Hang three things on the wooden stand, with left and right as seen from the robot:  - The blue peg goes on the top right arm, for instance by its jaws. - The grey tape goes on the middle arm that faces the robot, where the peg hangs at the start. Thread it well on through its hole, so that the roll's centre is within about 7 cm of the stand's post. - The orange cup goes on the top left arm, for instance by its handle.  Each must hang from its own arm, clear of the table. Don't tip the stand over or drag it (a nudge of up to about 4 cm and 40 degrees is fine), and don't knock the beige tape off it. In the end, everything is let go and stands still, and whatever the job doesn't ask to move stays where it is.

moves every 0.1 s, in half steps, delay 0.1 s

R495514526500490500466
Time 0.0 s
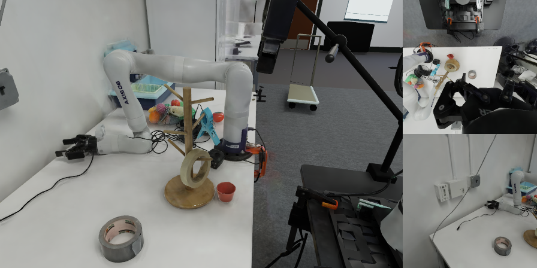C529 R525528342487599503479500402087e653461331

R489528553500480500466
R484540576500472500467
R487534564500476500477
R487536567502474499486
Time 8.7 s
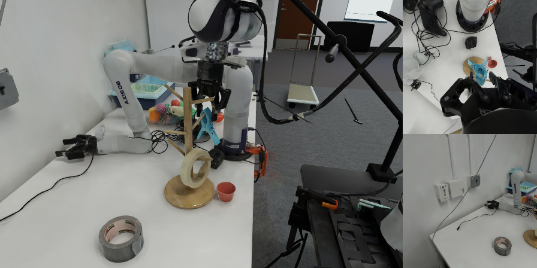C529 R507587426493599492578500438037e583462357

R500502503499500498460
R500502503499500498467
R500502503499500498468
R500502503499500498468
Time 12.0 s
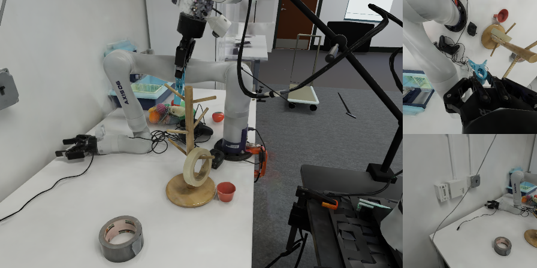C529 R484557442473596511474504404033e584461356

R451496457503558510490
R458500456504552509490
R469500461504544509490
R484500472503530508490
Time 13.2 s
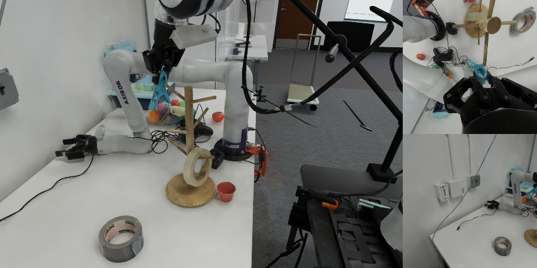C529 R472559431475594523435501424033e580462351

R496496488504510505490
R501496492504506505490
R502496493504506505490
R502494493504506505490
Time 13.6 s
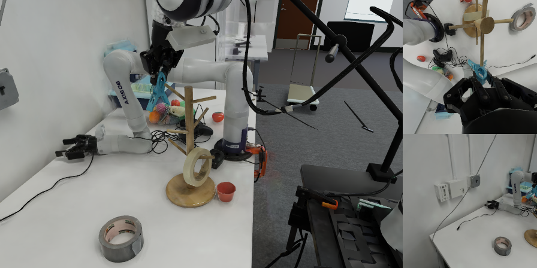C529 R471559431475594523434501425033e579462350

R501494492504506505490
R502496489
R505496489
R507494492
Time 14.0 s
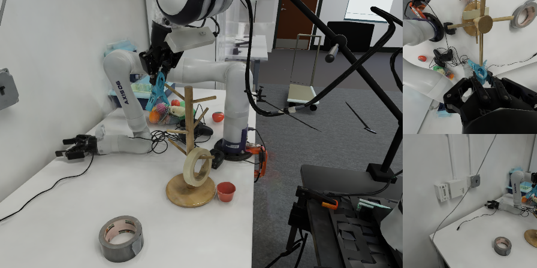C529 R471559430475593526432502427033e580462349

R506492495
R506492498
R503496498
hold
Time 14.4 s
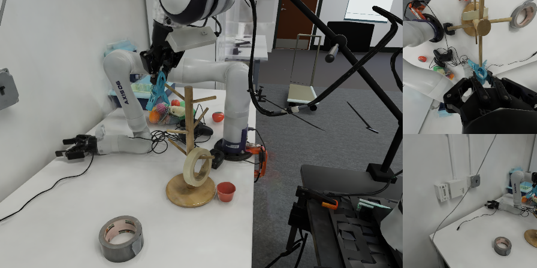C529 R472558430474593526432501427033e581462349

hold
hold
hold
hold
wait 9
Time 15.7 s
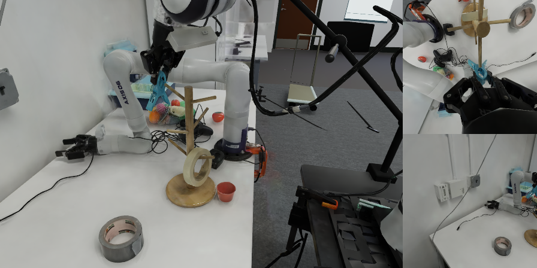C529 R472558429474593525432501427033e581461349

R504502499499494498490
R511502495499490498490
R517504490499488498490
R524506485497486500490
R530508480498488501490
R534506475497492502490
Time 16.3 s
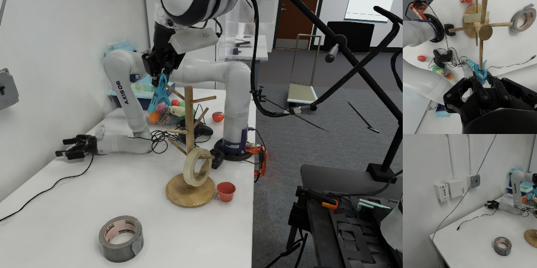C529 R473560428475594525435502424033e582461349

R539504472498494504490
R539504469498494504490
R536504468
R532504469
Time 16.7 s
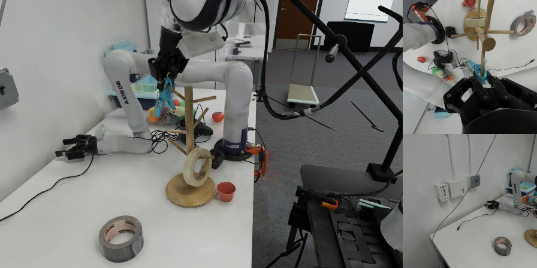C529 R478562426474594524437502423033e585460349

R527504470
R521506475
R518508477
R516508481
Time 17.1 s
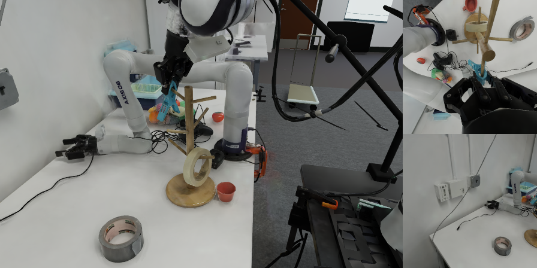C529 R480564424474594524438502422033e587459349

R514508482
R514504485
R511500487
R509496488
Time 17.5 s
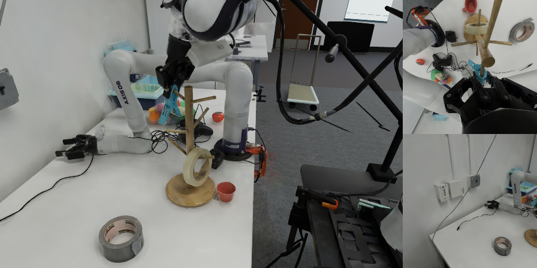C529 R481566423473593524438502422033e588458349

R509494488
R509494488
R509494488
R507494490
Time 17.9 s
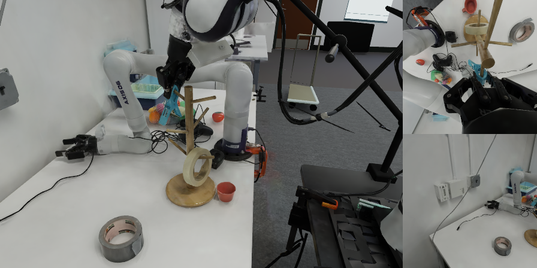C529 R482566422473593523437502422033e589458349

R505494494
R503496498
hold
hold
